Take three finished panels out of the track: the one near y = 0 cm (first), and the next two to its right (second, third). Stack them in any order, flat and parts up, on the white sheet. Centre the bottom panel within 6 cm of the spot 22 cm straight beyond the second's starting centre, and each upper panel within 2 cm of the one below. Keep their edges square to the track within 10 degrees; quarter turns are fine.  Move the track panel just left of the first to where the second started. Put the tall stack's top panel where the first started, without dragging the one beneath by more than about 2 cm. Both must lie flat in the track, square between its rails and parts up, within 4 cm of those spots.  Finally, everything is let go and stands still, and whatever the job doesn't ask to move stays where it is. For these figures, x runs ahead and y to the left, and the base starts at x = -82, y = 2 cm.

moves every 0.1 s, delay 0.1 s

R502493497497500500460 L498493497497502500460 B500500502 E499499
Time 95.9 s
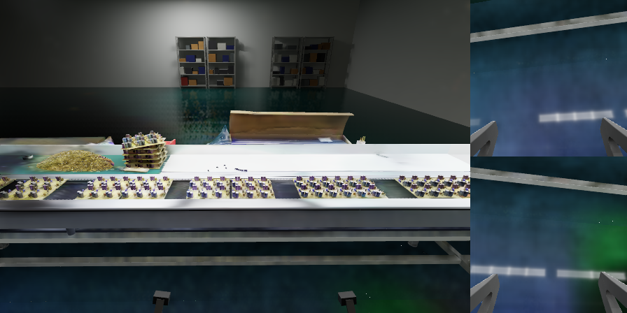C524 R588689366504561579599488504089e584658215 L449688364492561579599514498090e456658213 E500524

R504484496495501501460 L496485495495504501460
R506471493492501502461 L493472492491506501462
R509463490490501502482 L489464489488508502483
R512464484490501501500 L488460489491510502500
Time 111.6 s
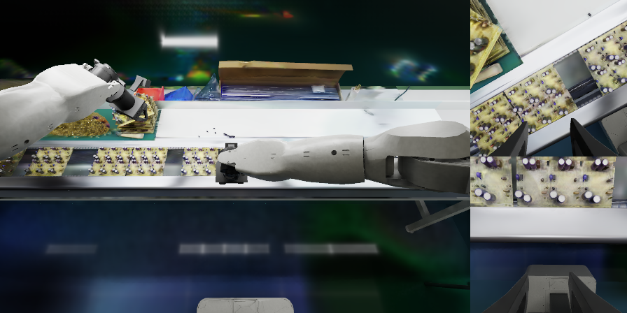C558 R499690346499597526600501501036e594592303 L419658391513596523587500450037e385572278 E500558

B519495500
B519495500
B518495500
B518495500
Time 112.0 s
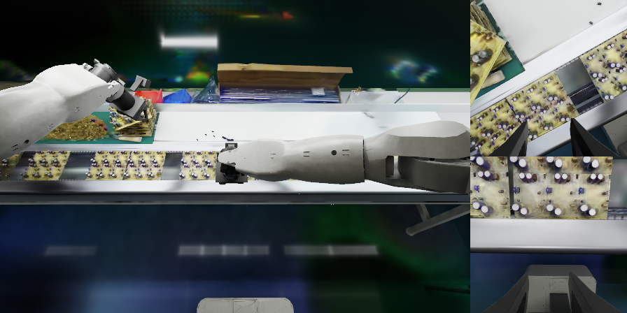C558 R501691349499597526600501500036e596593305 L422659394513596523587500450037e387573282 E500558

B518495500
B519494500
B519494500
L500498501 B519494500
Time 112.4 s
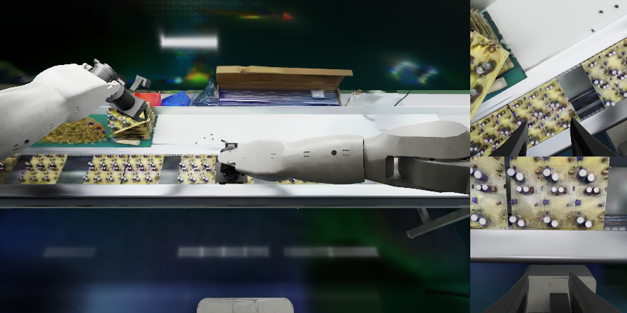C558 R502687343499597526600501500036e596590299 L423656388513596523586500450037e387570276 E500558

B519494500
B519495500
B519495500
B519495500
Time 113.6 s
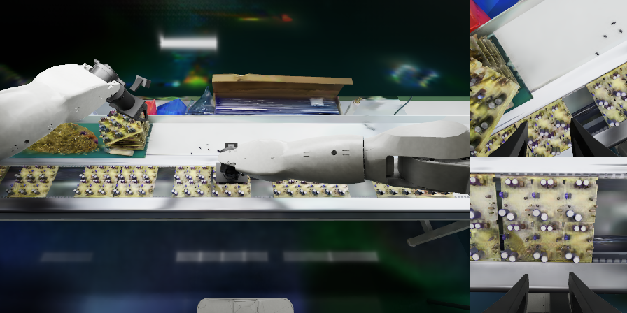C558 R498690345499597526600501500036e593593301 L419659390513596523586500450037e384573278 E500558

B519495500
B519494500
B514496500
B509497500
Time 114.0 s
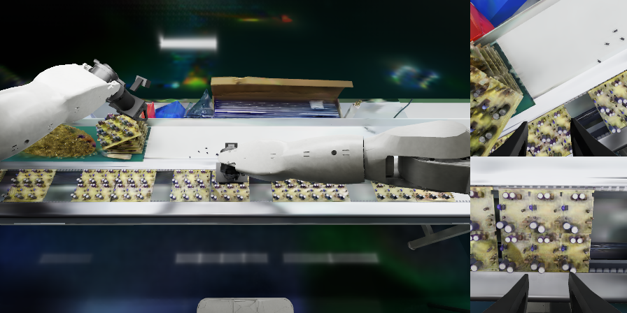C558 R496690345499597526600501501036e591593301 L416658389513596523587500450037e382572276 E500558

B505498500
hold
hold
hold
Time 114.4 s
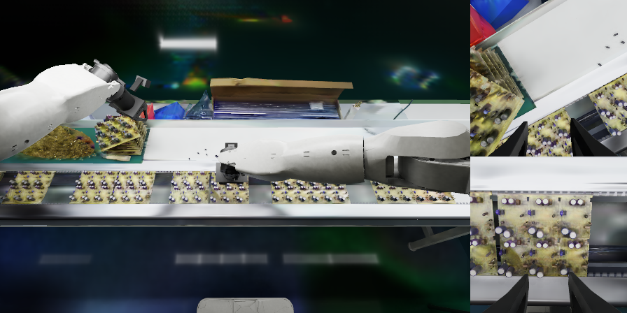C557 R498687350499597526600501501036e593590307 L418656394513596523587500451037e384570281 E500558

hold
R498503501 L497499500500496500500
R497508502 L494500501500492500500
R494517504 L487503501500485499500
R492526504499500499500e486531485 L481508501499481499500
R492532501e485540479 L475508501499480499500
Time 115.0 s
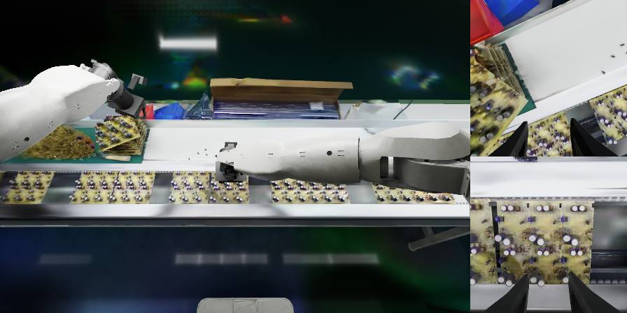C557 R497690353499596527600501501036e591593306 L415656395510596526593500464037e384571281 E500558

R494537497e485541476 L473505504500480500500
R499538492 L476502506500480499500
R500531492 L476506503499480500500
R499514497e495521483 L476507503500480500500
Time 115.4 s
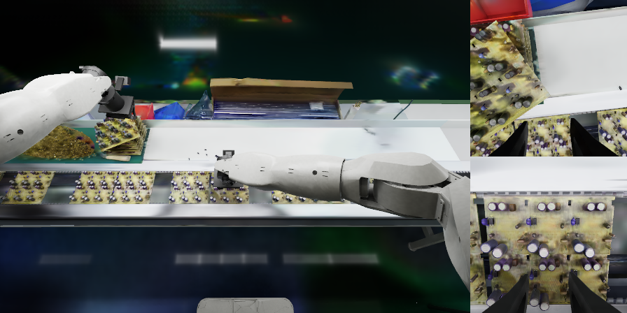C557 R496704351500597525600500500036e586605299 L404658397502596527600500493037e384573280 E500558

R498499505e498520483 L480510501499480499500
L479511502499480499500e506501505
R504507492 L478508504500480500500e506500506
R503504496 L477503506501480500500
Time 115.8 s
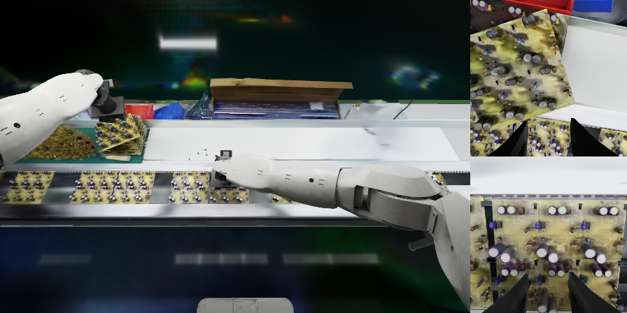C557 R493704353499597526600501501036e584611295 L394664396495597525598500522037e386576281 E500558

R502500500 L478499509502480499500
R501499501 L479508505500484499500
L481513503499489500500
L490512500499494500500
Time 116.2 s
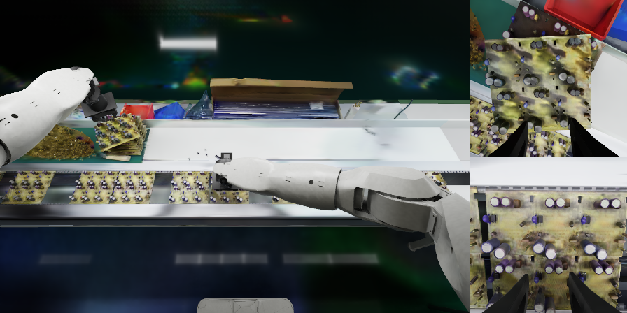C557 R494705352499597525600501501036e585611294 L384664400489596524589499545037e389578283 E500558

L497511501
L499511501
L498510502e508511502
L498510500e507511500
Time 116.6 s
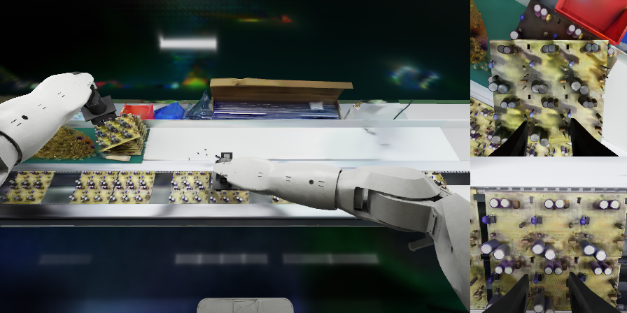C557 R494705352499597525600501501036e585611294 L381668400488596524588499548037e392580285 E500558

L500510497
R500498500 L501510496
R500498500 L501507499
R499498500 L501506500
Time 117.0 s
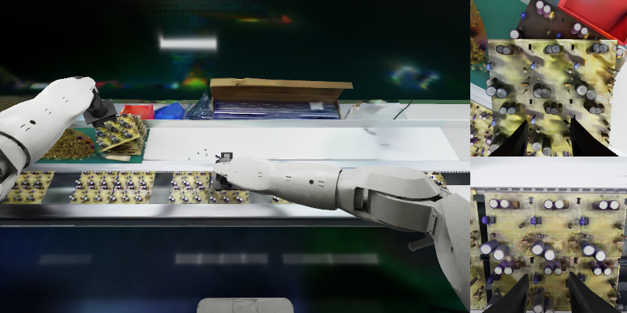C557 R494705352499597525600500501036e585611294 L380672400488596524588499548037e394583285 E500558

L502507500
R499498499 L502505500
L501502499
hold
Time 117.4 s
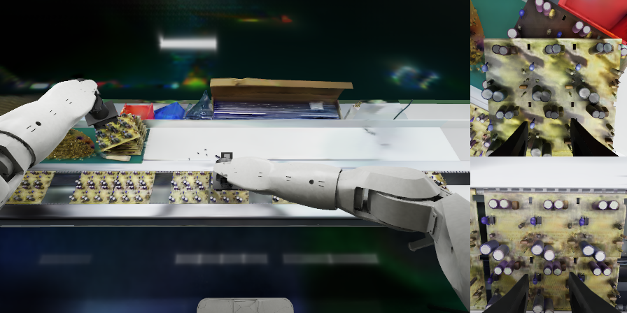C557 R494705352499597525600500501036e585611294 L380674400488596523588499548037e395584286 E500558

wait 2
R500503500 L501504500
R501507500 L501508500
R502510499 L501512499
R501511498500501500500e496514487 L503512499
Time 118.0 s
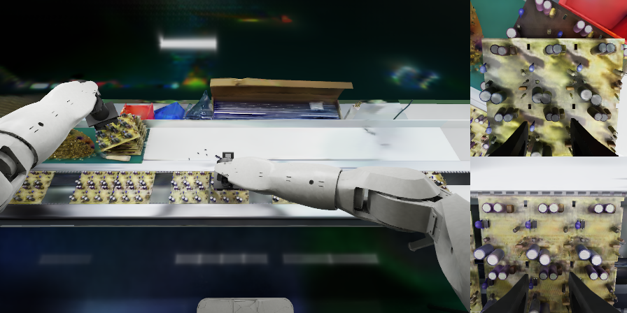C557 R495706353500597526600500500036e584612294 L380676400488597523588499548037e396585286 E500558

R499508497e496514487 L503509500
R498510492 L502506500
R499511491 L501506501
R499505498 L500505500
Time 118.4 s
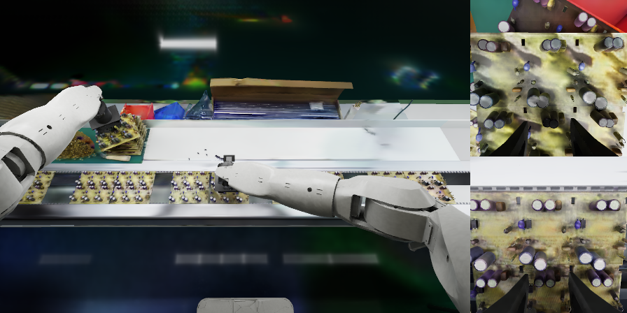C557 R496711352501597526600499500036e584616290 L381679400489597523588499548037e398587287 E500558

R499504499 L500505500
R498503499 L501505500
R498502499 L501504500
R498501499 L501503500
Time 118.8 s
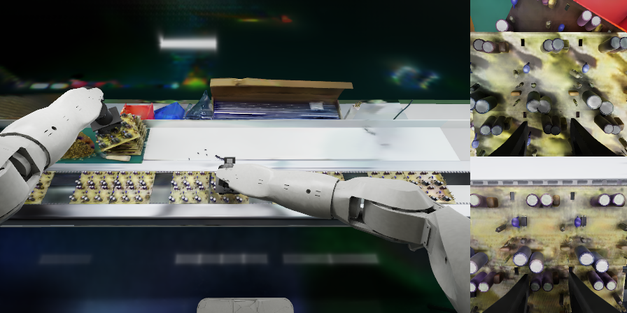C557 R497712352501597526600499499036e583617290 L381681400488597523588499548037e400588288 E500558

R498500499e498503496
R498500499e498503496
R498500498
R499501497
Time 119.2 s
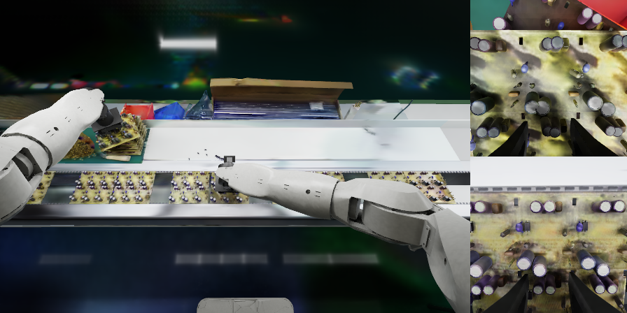C557 R496712352500596526600500500036e583617289 L381682400488597523588499548037e400588288 E500558

hold
R499498500
R499498500
hold
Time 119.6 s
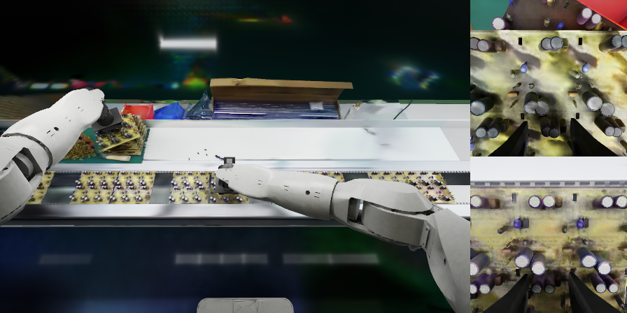C557 R496713352501597526600500500036e583617289 L381682400488597523588499548037e400588288 E500558

hold
L500498500
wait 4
R500499500500500500464 L500498500500500500463
R500499500500500500464 L500498500500500500463
R500498500500500500478 L500498500500500500478
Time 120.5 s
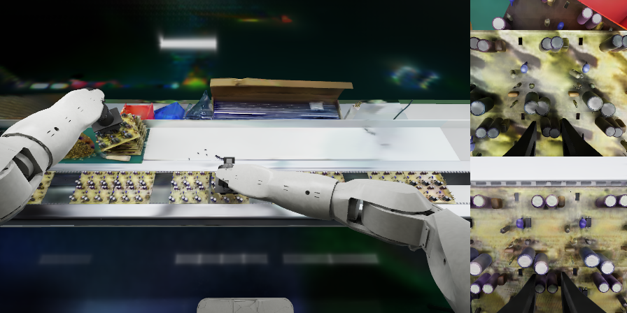C557 R496713352500597526600500500020e583617289 L381682400488597523588499548020e400588288 E500558

R500499500500500500483 L500498500500500500483
R501499500500500500483 L501498500500500500483
R500499500500500500483 L501499500500500500483
R500495500 L502491500
R501491500 L501483500
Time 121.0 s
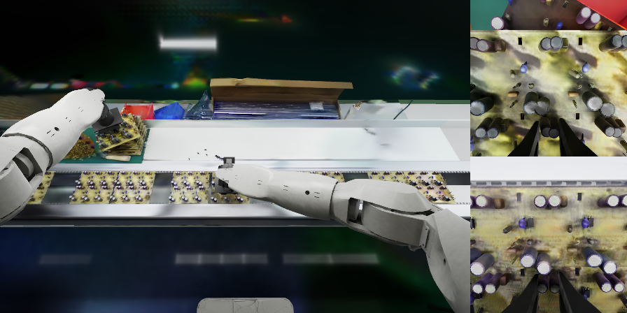C557 R496713352500597526600500500018e583617289 L382682400488597523588499548018e400588287 E500558

R500482500 L511478495
R498475499 L517476491
R501472503 L527483489501501499490
R508468518 L531494486500502500490
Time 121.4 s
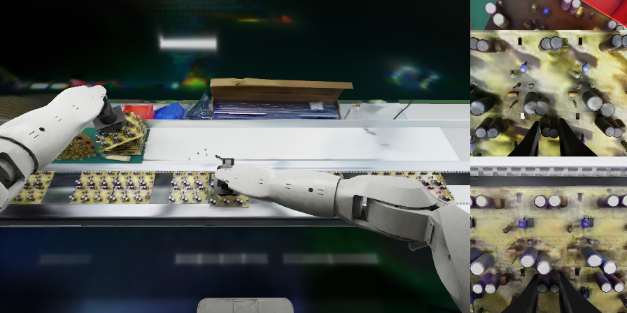C557 R495709348500597523600500501018e585614292 L388676397488597523588500548017e394586283 E500558

R508475521503501500490 L520498490
R514486519 L524500489500503499490e494507489
R516494516 L526498487500504500490e493507487
R513498509e507507492 L520499490500504500490
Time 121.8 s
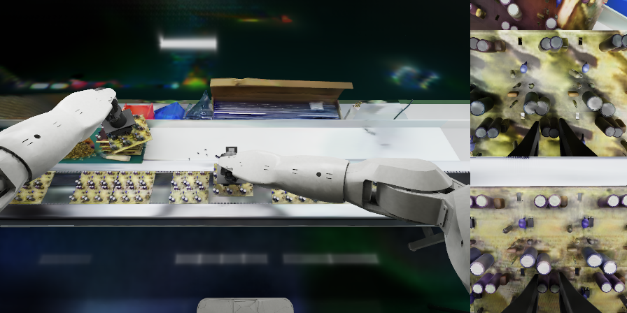C557 R499701356500596526600500501018e588607297 L399676393489597523589499545017e390587279 E500558

R515498513e507509490 L519501488499504500490
R518500515 L524498487500504500490
R515504507 L520496491500503500490
R516498513 L523497491500503499490
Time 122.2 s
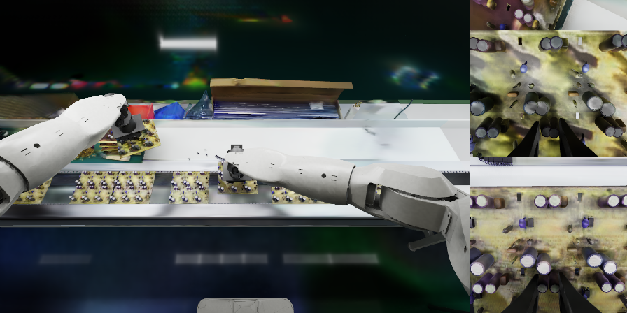C557 R504703358500597524600500500018e590610294 L408677388491597523592500539017e388588276 E500558

R516494519e507499498 L524497488500504500490
R512494516e505500497 L522497491500504500490
R515496516 L522498490500503500490
R518500514 L525498489500503500490
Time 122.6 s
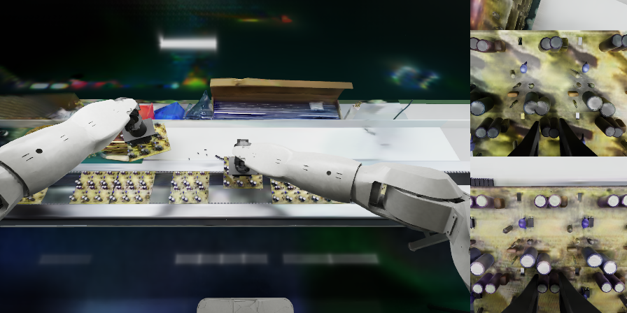C557 R509702364500597525600500500018e592610294 L417677384492597523594500534017e387589275 E500558

R514498513 L521497491500503500490
R516496516 L523501491500504500490
R517494520 L526502489500504500490
R512494516 L521501491500503500490
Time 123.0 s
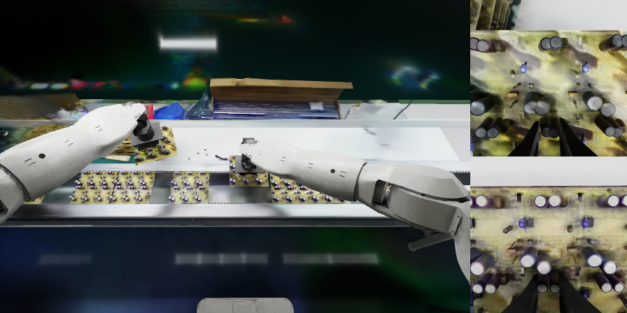C557 R514703367500597524600500500018e594609294 L425678380493597523595500531017e387589274 E500558

R515494517 L523503491500504500490
R518495518 L527506489500504500490
R513495515 L521503492500503500490
R517494518 L525504491500504500490
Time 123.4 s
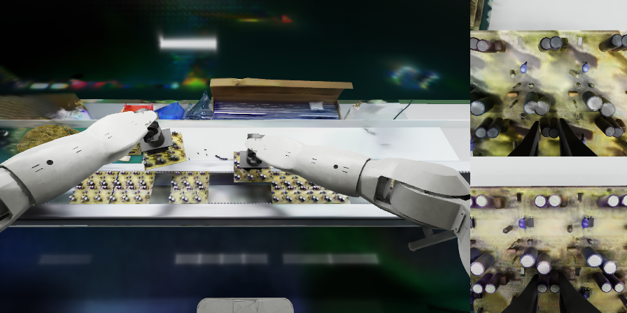C557 R519703372500597524600500500018e595607295 L435681375494597523597500526017e388591274 E500558

R517495519 L527505490500505500490
R513494515e502498500 L521503493500504500490
R515494517e502498500 L523504491500503500490
R517497517 L527505489500504500490
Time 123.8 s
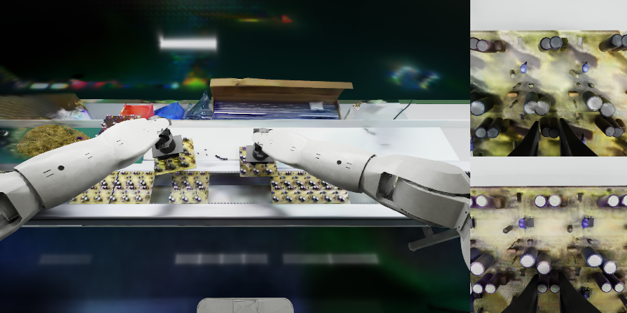C557 R525702378500597525600500500018e596606295 L444684371496597522598499521018e390593274 E500558

R514499512 L522503493500504500490
R514495514 L525504492500504500490
R514494518 L528505490500504500490
R513494516 L522503493500504500490
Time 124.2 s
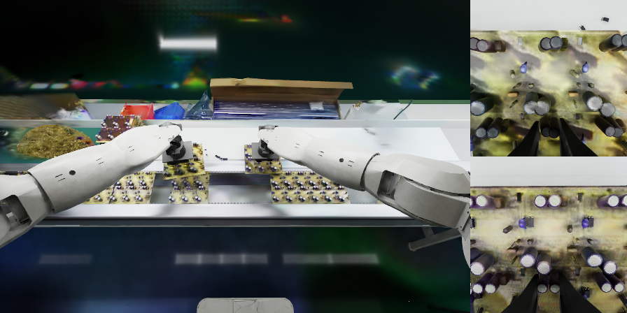C557 R530704382500597524600500500018e596606296 L453687367497598522599500516018e392596275 E500558

R515494517 L525504491500504500490
R515495517 L528505489500505500490
R513495515 L522503493501503500490
R513493517 L524504492500504500490
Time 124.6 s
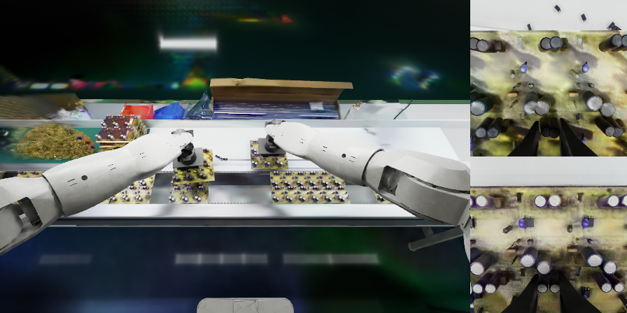C557 R537704388501597524600499500018e596604297 L462690363498598522599499510018e395598276 E500558

R513494518 L528505490500505500490e509500508
R510495515 L521503492500504500490e507497508
R514494516 L525501493501504500490
R515495517 L529500494501504499490
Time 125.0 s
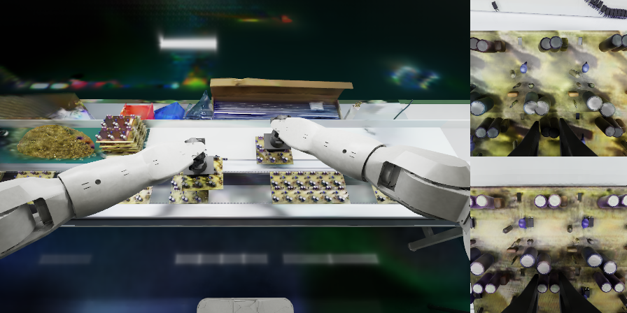C557 R542704393501597524600499499018e596603298 L471694358499598521600500505018e398600278 E500558

R510494514 L522500496501503499490
R512493516 L525503492
R513494518 L529506488500501500490
R511494515 L521504491e511501508
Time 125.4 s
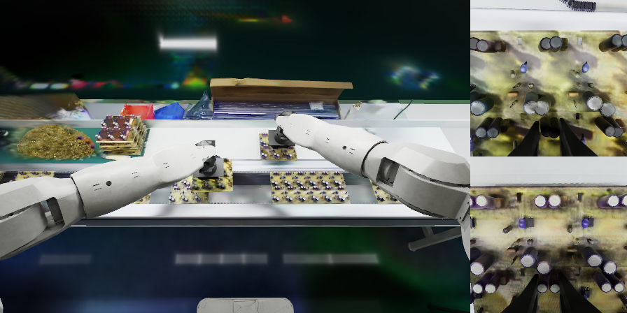C557 R547703396500597524600500500018e595602299 L479694357501598522600498502018e401601279 E500558

R513494516 L527505490e513502508
R513495518 L528504490
R511495515 L522498498
R508497513 L520504496
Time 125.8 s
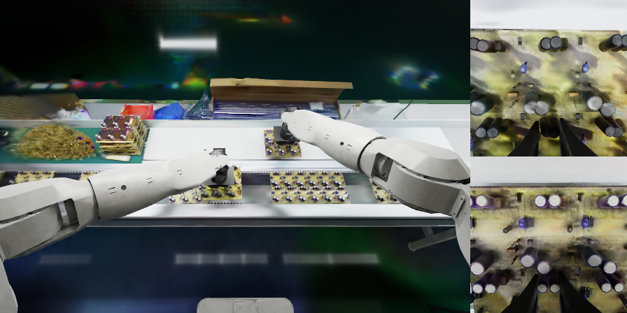C557 R553704402501597524600499500018e591601301 L489698351500598521600499502018e407604281 E500558

R505502511 L517509495
R505503510 L514511495
R503502508 L511508496
R501501506 L507507498
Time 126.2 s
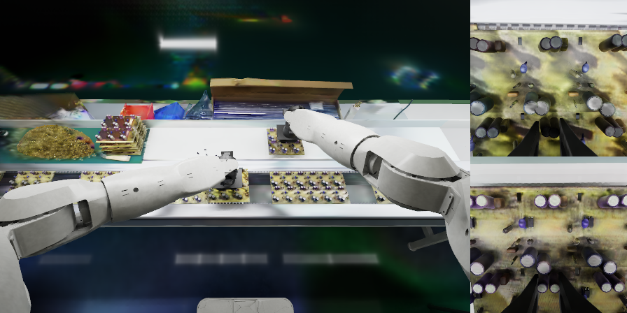C557 R556706405501597525600499500018e586601302 L495702349501598521600499502018e411607282 E500558

R499501504 L503507501
R498501502 L500506503
R498501501 L500504504
R498501502 L501505502
